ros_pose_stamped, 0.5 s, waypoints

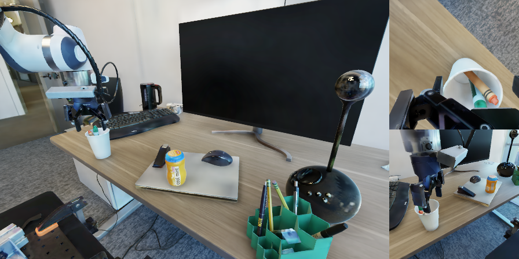R 509 395 126, -1 1 -100, -71 70 2, 89. Camera 258 -328 383, 70 61 -37, 64 -77 -3
pose: {position: {x: 0.5086, y: 0.3949, z: 0.1259}, orientation: {x: 0.388, y: -0.922, z: -0.007, w: 0.003}}
gripper: {position: 0.0886}

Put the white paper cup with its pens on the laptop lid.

pose: {position: {x: 0.5308, y: 0.4155, z: 0.0917}, orientation: {x: 0.391, y: -0.920, z: -0.001, w: -0.001}}
